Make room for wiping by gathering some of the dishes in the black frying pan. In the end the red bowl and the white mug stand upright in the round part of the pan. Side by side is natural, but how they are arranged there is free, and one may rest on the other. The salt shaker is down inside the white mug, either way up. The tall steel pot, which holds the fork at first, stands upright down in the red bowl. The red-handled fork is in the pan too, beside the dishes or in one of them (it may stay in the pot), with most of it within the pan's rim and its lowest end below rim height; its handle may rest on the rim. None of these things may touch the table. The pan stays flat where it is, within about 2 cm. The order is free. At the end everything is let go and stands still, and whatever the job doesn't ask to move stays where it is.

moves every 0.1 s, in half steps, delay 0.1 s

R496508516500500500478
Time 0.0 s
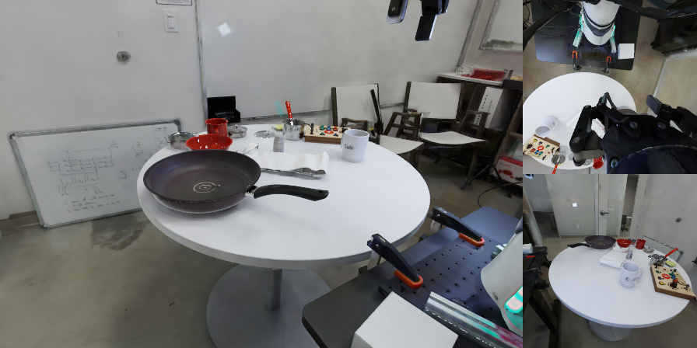C527 R554500365486596477422475443088e630429281

R491516529502502498478
R485528551502502498480
R483536569504504498491
R481542580504504496500
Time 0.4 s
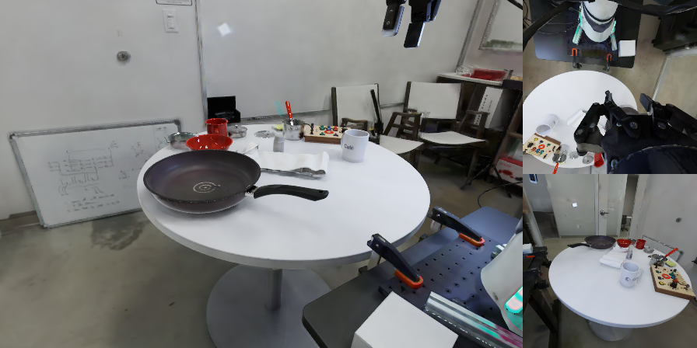C527 R552502369486597478421476444065e628427284

R483542587505502494500
R484540593505502494500
R484538597505502494500
R485538599505502494500
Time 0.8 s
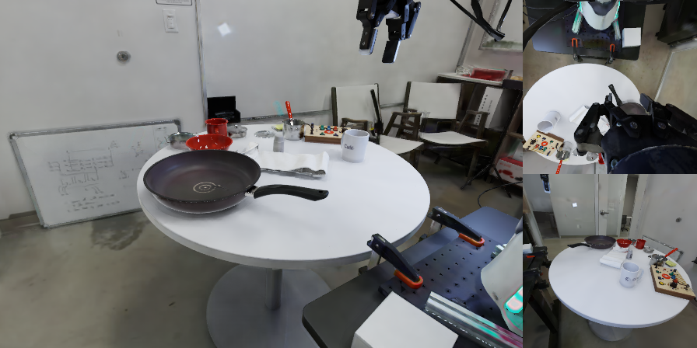C527 R548509379486597481419478445065e622421292

R485540599505502494500
R485540599505502494500
R483540599505502494500
R483540599505500492500
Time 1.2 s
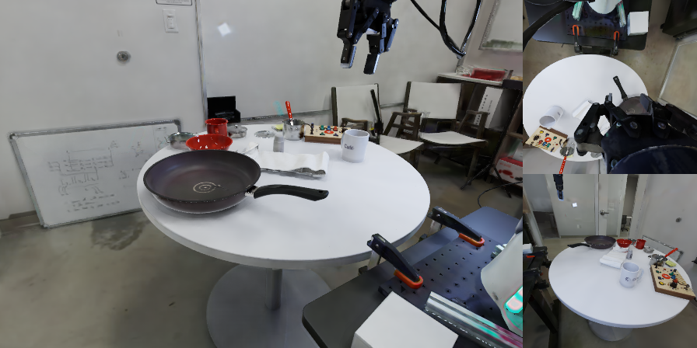C527 R545516391486598484418480447065e615417303

R483540599505500492500
R483542601505500492500
R483542601505502494500
R483542601505502494500
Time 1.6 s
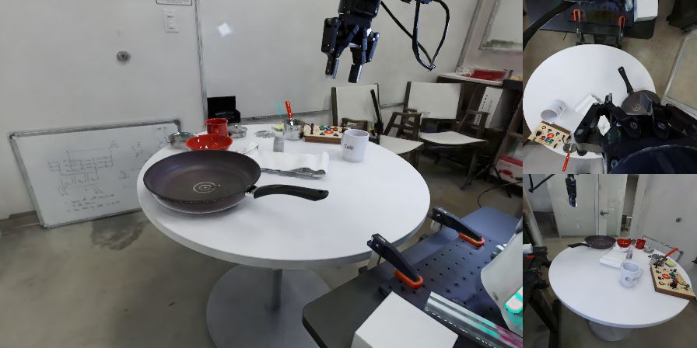C527 R541522403488598486416483448065e606414314

R483542601505502494500
R481542601505502494500
R481542601505502494500
R481542601505500494500
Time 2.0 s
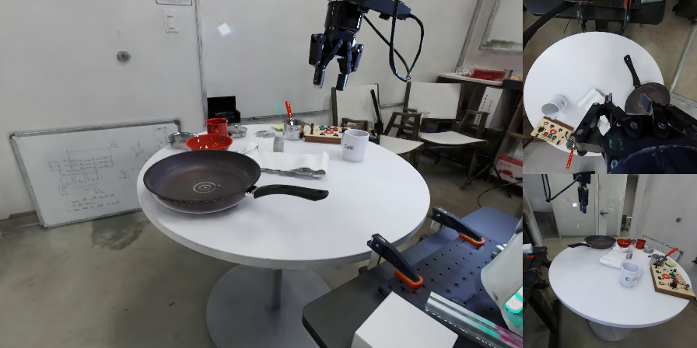C527 R538529415489599489415485450065e598414326

R481542601505500494500
R479544600505502494500
R479544600506502497500
R479544600506502497500
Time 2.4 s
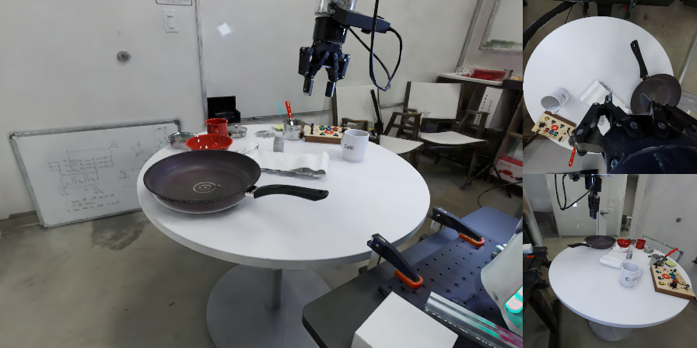C527 R535535427491599491413488451065e591417337

R479544600506502497500
R477542600504502496500
R477542600504502496500
R475542600504504496500
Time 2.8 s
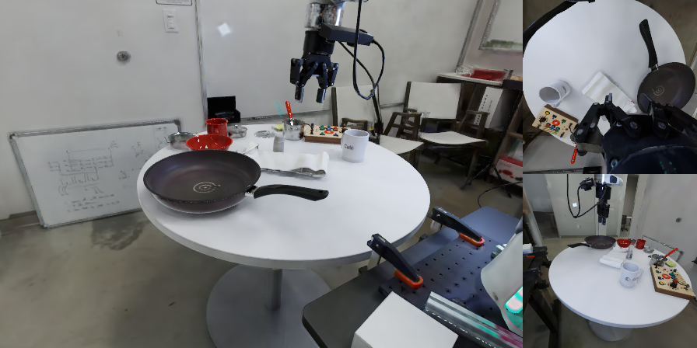C527 R532541439492600494412490453065e584421347

R475544602506504497500
R473544602506504497500
R473546602506506497500
R473544600504506496500
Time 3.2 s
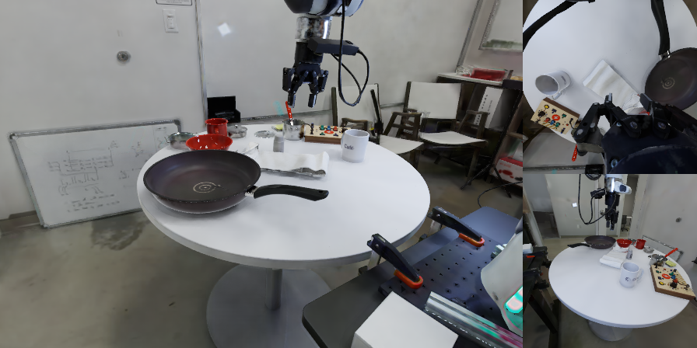C527 R529548451494600497412493453065e578428357

R473544602504508496500
R473544602504508496500
R473544602504508496500
R473546600504508496500
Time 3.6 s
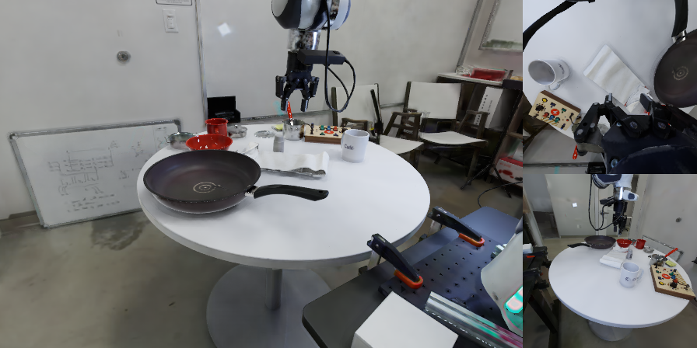C527 R525554463495600500411495455065e572436366

R473546600504508496500
R476542594504508496500
R479536584502506496500
R482530573500506496500
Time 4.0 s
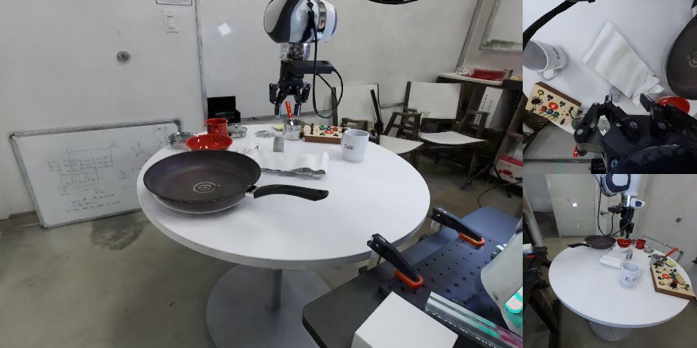C527 R522561476495600503410497457065e568446374

R489518551500506496500
R491512543500506496500
R494510538
R496508534
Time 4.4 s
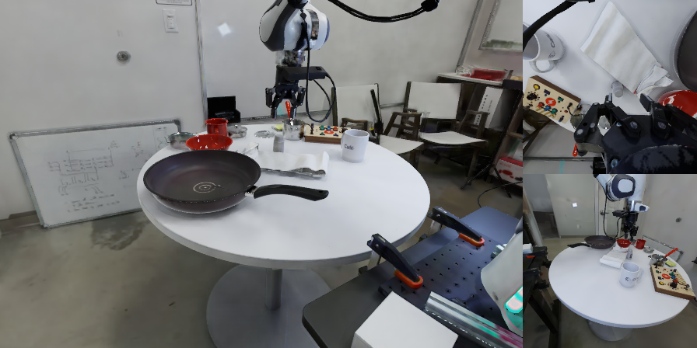C527 R519565483496600505409498458065e566453378

R497508532
R499508530
R499506528
R499506526
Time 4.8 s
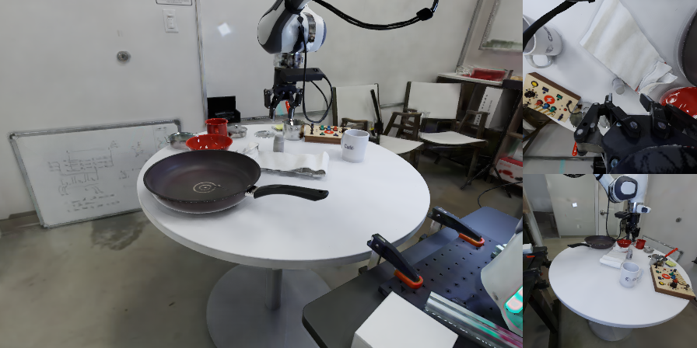C527 R518567486496600505409499458065e565457380

R499506524498504496500
R500504520
R501500514
R503498510
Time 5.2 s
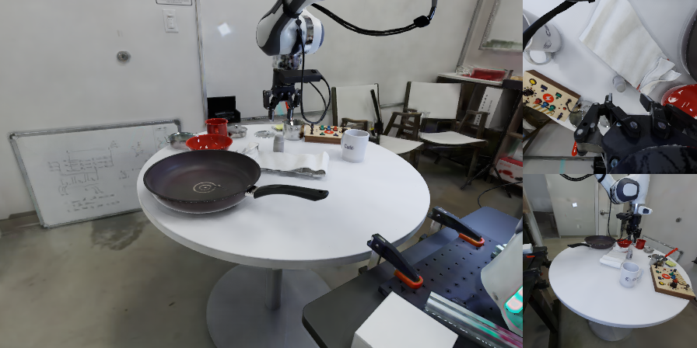C527 R517568488497600505409499458065e564460382

R505496509
R505496507
R507496507
R505496507
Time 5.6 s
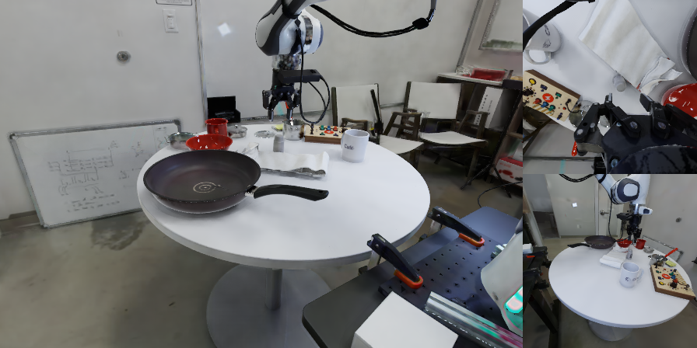C527 R517568489497600505409499459065e564461382

R506498505
hold
hold
hold
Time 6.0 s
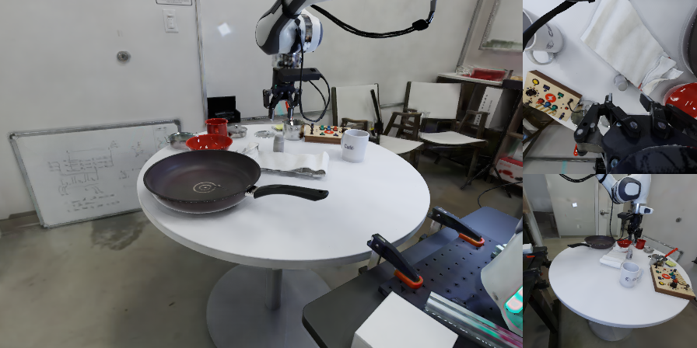C527 R518567490498600505408500460065e564462382

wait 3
R498514498
R496528498
R496542498
R494550499
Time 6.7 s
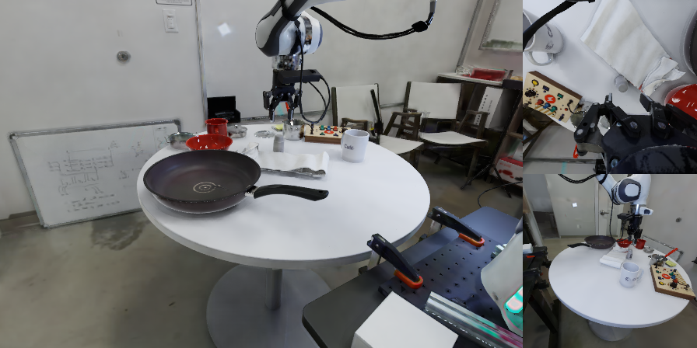C527 R518569489499600504408500460065e564463383

R491550505
R489548509504500504500
R487534511506500505500
R487530511506500505500
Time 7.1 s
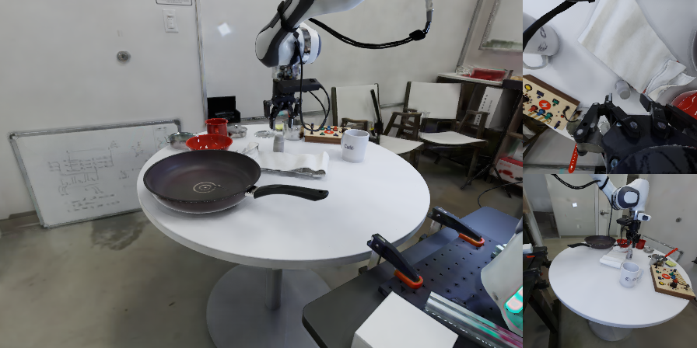C527 R519576488500600502409501460065e563466384

R485526510506502505500
R485524508506502505500
R485524508505500507500
R487522509503500506500
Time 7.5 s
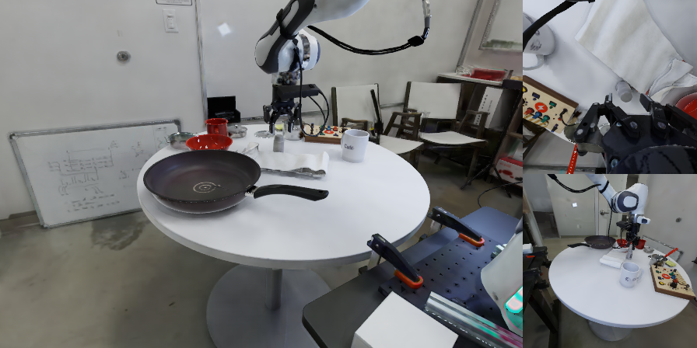C527 R519580488500600503408502460065e563468385

R487522509503500506500
R487522509503500506500
R487518509503500506500
R487514509503500506500
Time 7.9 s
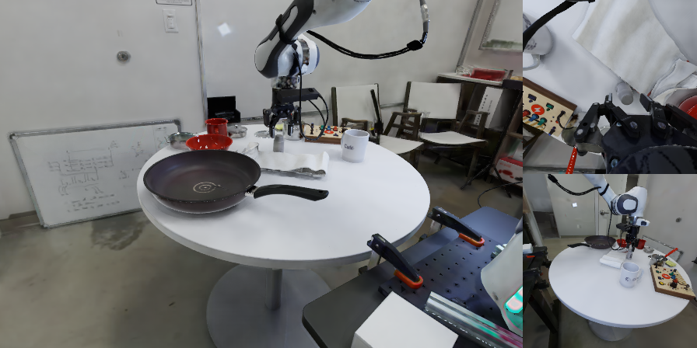C527 R519583488501600503408502460065e562470385

R487508511505500507500
R487504511505500507500
R487502509503500506500
R487502507503500506500
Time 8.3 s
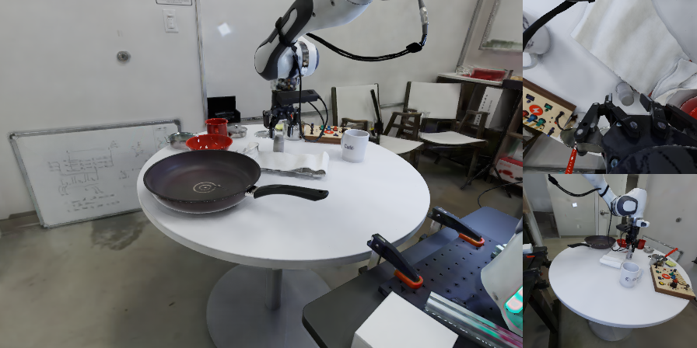C527 R519584489501600503408502460065e562471385

R489504505503500506500
R494504503
R496502500
hold
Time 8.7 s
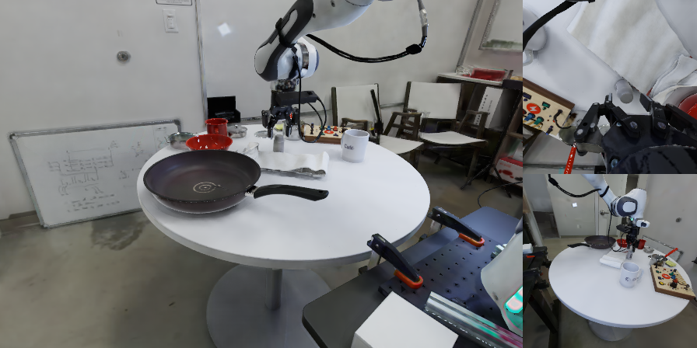C527 R518584490498600505408501460065e562471386

R498500496
R500500496
R502500496
R502500496
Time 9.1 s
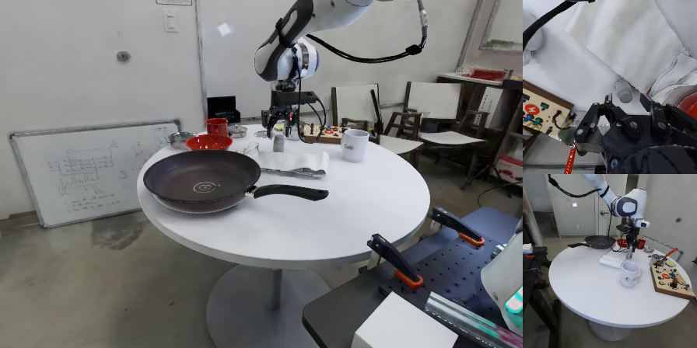C527 R517585490498600505408500461065e562471386

R502500496
R502498496
R502498498
R502496498
R502496498
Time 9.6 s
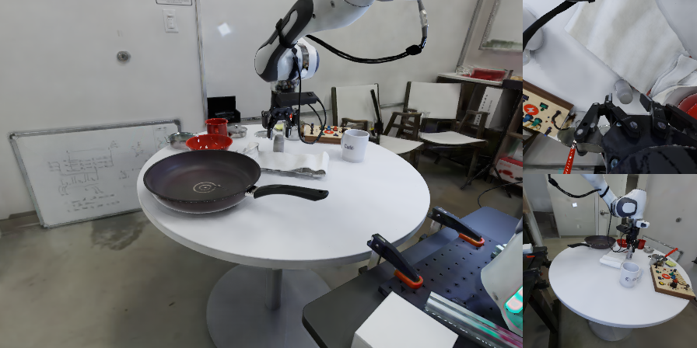C527 R517585490497600505408500460065e562471386

R502496498
R502496498
R502496498
R502496498
R500496498
hold
R500498498500500500460
R500500500500500498460
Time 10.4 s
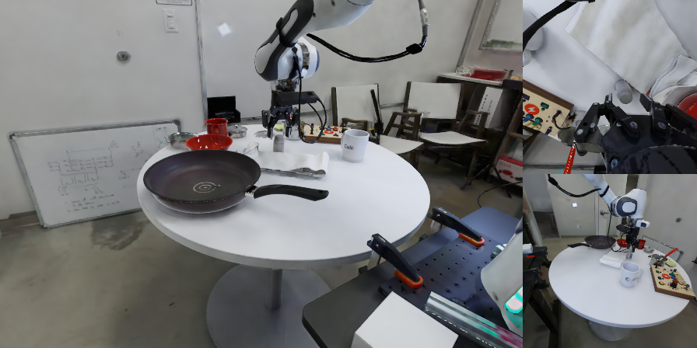C527 R517584490497600505408500460064e563471386

R500500500500500498460
R500502500500500498460
R500502500500500498460
R500502500500500498466
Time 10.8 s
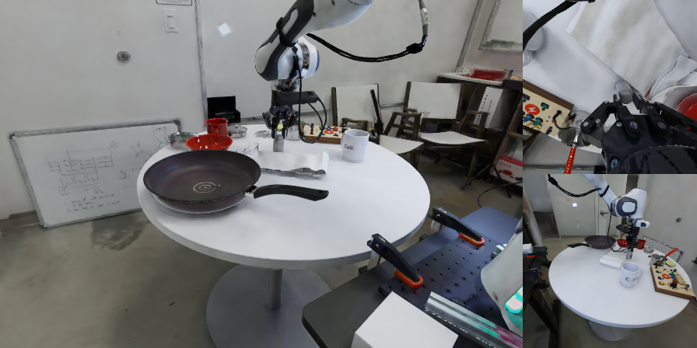C527 R517584490497600505408500460033e563471386

R500502500500500498467
R500502500500500498467
hold
hold
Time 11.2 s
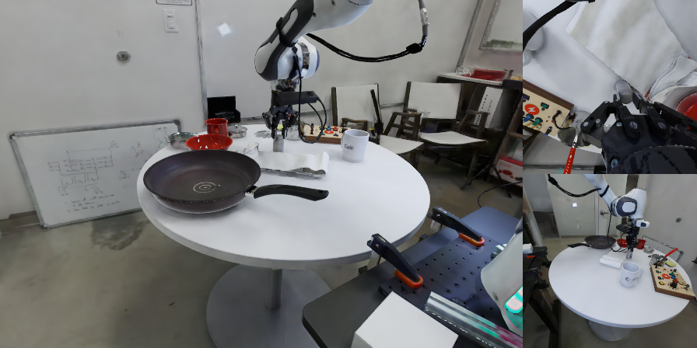C527 R517584489497600505408500460033e562471386

hold
hold
hold
hold
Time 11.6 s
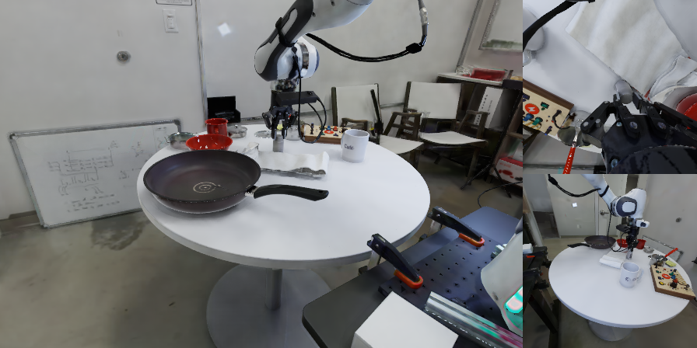C527 R517584489498600505409500460033e562470385

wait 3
R500488500
R500474500
R504450500
R508430499
R527416495
R545414489
R564422481
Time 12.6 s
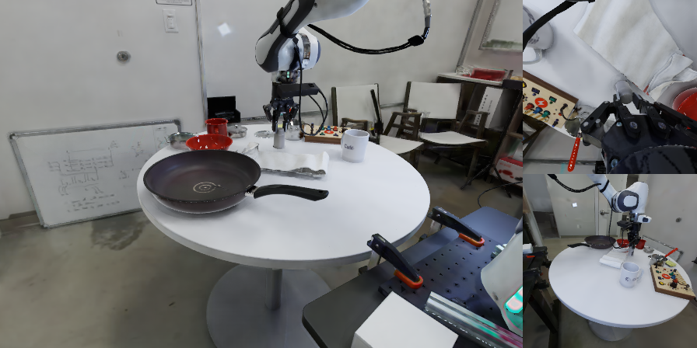C527 R519577491498600506408501460033e563467384

R575430474
R584438471494498501490
R586442469494496501490
R588446469496496502490
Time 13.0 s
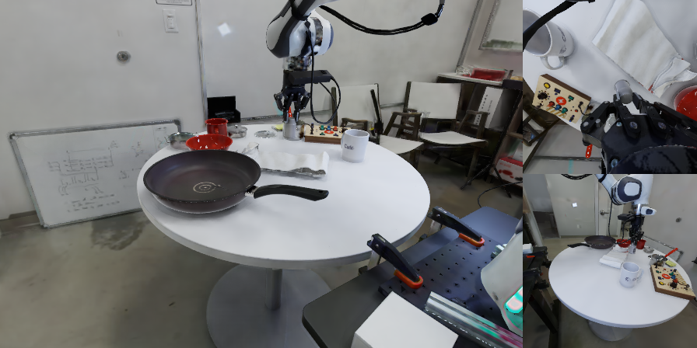C527 R529568491499600506408502462033e567458382

R586448467496496502490
R584450467496496502490
R584452469498494504490
R584452469498494504490
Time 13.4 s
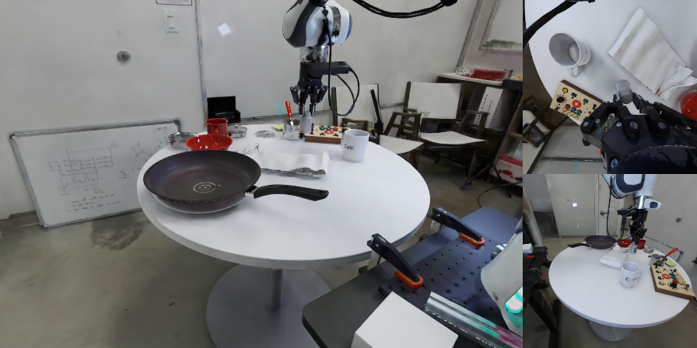C527 R542562489500600505407501462033e572450380

R584454471500494504490
R584454471
R581456472
R581456474
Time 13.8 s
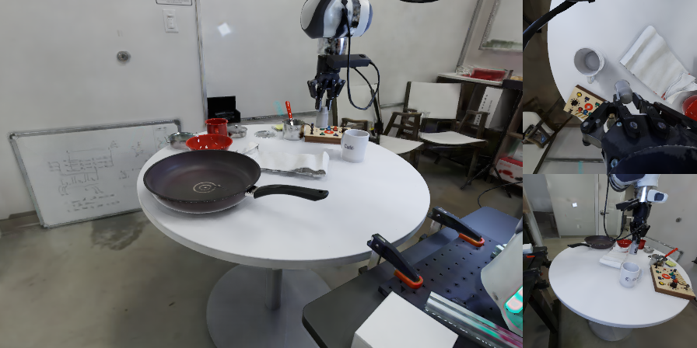C527 R555556487500600504407501462033e578444377

R581458476
R581462476
R581466476502496502490
R554474480
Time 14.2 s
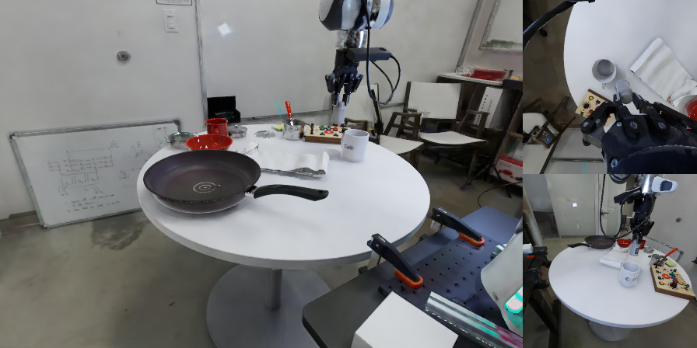C527 R568552485500600503407501462033e583439374

R548480483502494502490
R544486485502494502490
R546490487502494502490
R537490490502494502490
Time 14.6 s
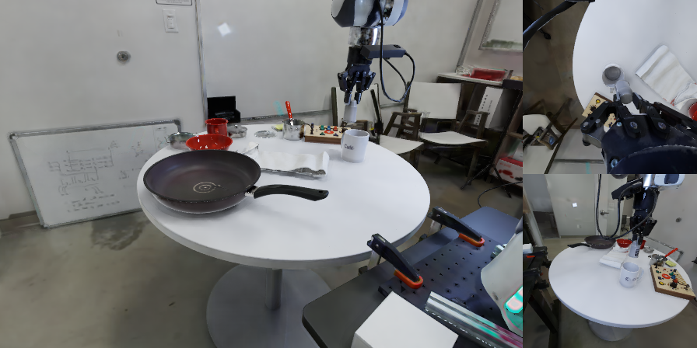C527 R577550483500600503407501462033e586437372

R527498491504494502490
R517502494504494504490
R511506495504496504490
R510508497504496504490
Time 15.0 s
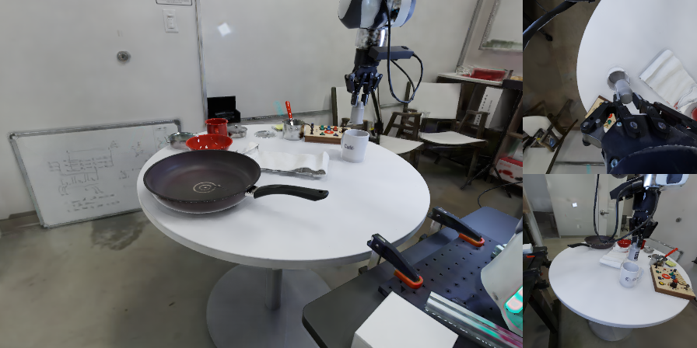C527 R581552482500600502408501462033e587436372

R508508501506496505490
R508510503506496505490
R506512503506496505490
R504508504506496505490
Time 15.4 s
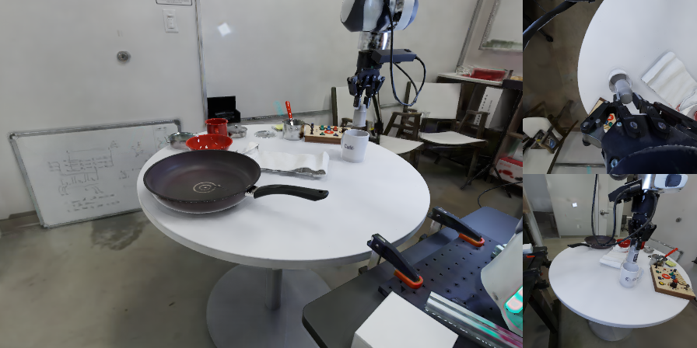C527 R583553481500600501408501462033e588436372

R499504506506496505490
R497502508506496505490
R497500508506496505490
R497500508504496504490
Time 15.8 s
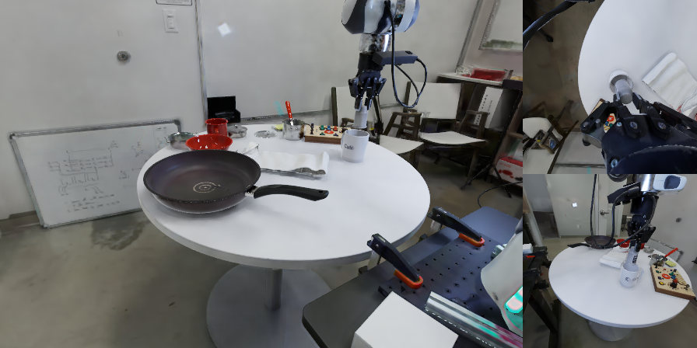C527 R584554481500600502408501462033e588436372

R495498508504496504490
R495498508504496504490
R493500505
R494500501
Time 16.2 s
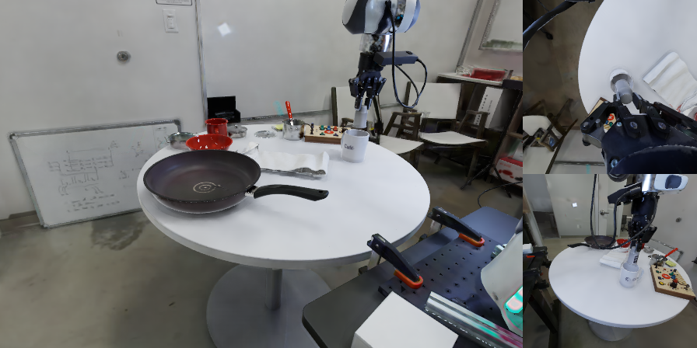C527 R584554482500600503408501460033e588436372

R496500500
hold
hold
hold
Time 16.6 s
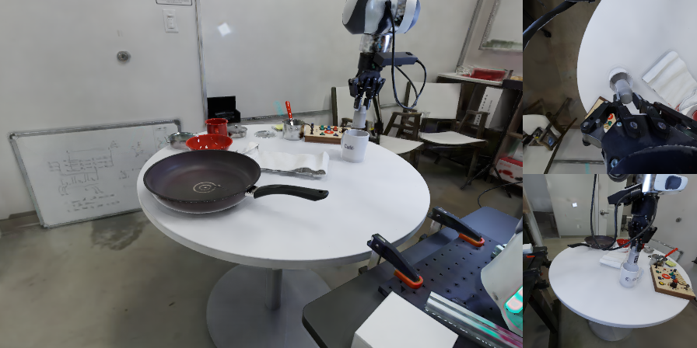C527 R584555482498600503408500460033e589436373

hold
R500510498
R500520498
R500534498
R500546500
R500556502
R502562504
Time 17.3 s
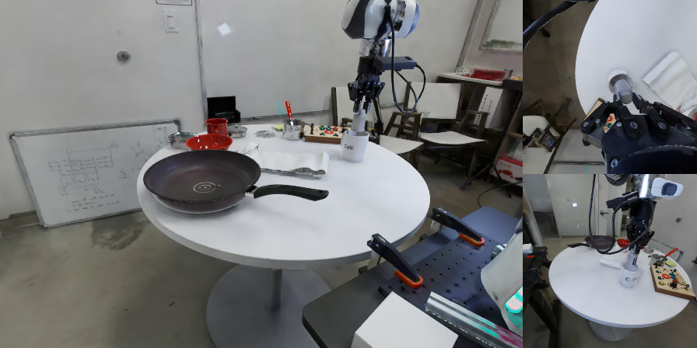C527 R583558481498600504408500460033e588437373

R501564506
R501564506
R501562506
R501562506
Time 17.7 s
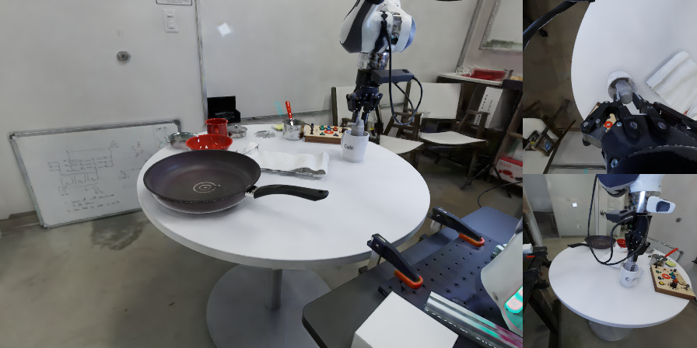C527 R584567480498600503408500460033e588440377

R501558508
R501552508
R499542510
R499536510
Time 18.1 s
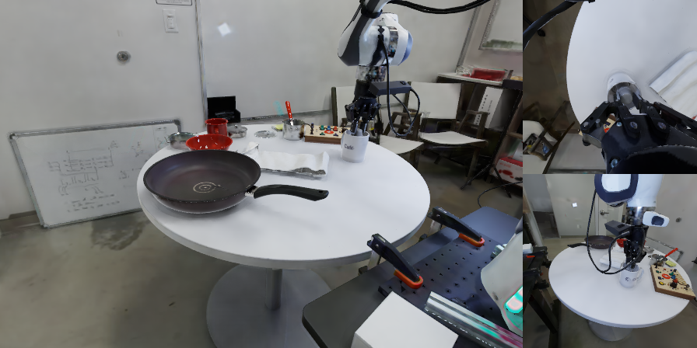C527 R584575480498600503408500460033e587444379

R499530512
R501528512
R501524514
R501524514
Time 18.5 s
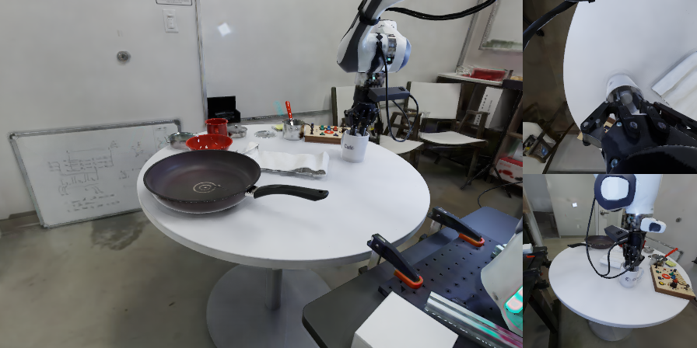C527 R584579480498600503408500460033e587446381

R499524514
R499522514
R499518514
R498514516
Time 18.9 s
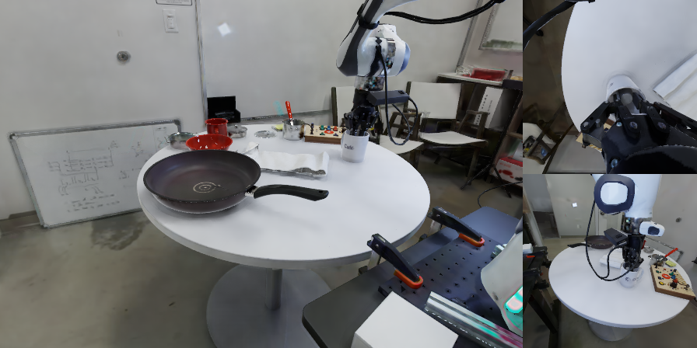C527 R584581479498600503408500460033e587447382

R498510516
R499508514
R501508514
R501508514
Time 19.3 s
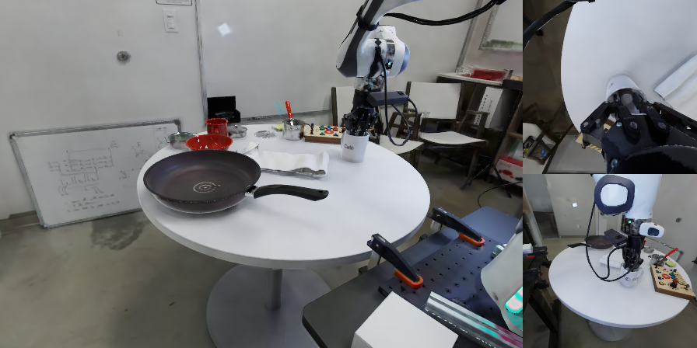C527 R584582480498600503408500460033e587447382

R501508512
R499506508
R500504504
hold
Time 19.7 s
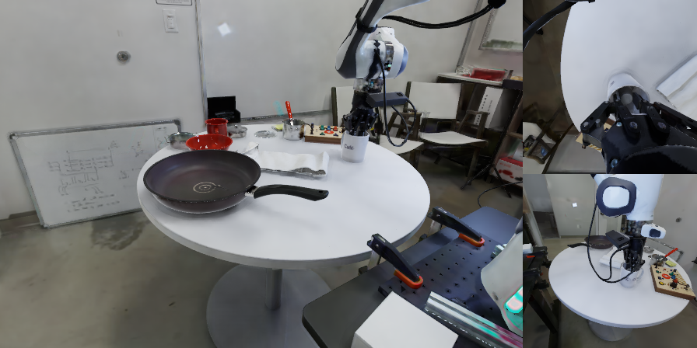C527 R584583481498600504408500460033e587449383

hold
R500498496
R500498496
R500498496
R500498496
R500498496
R500498496
R500498496
R500496496
R500496496
R500498496
hold
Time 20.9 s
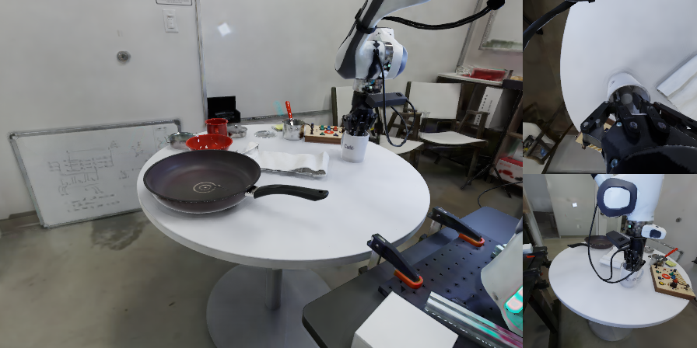C527 R584583482498600504408500460033e587449383

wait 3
R500498498500500500514
R500498498500500500506
R500498498500500500506
hold
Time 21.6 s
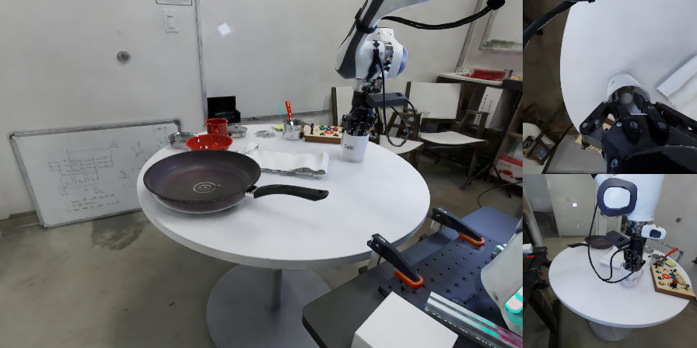C527 R584583481498600503408500460038e587449383

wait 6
R500488498
R500474498
R500460498
R502450498
R502444496
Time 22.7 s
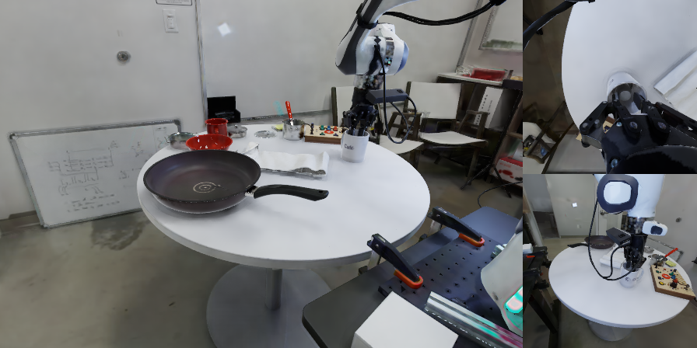C527 R583579482498600503408499460038e587447382

R502444496
R493452489
R481460486496500496500
R470478481497500494500
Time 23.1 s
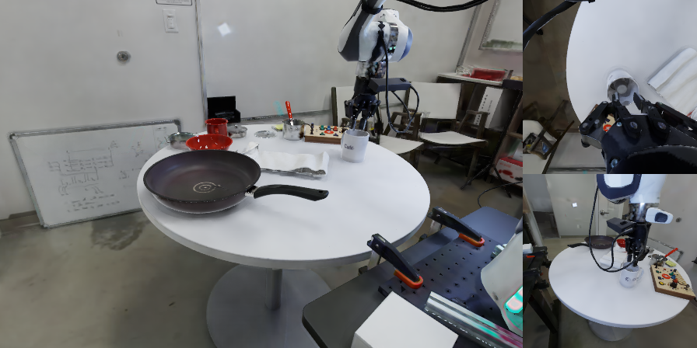C527 R582571481496600503408498460038e588443379

R462492478495500491500
R464514480497502492500
R472528483497504490500
R487526491499504490500
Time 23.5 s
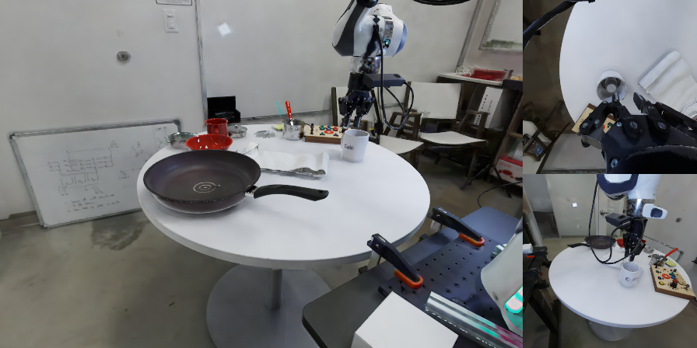C527 R576569478496600501409496458038e586441377

R500532500499504492500
R507536509501504492500
R509538513501504492500
R506538515503504492500
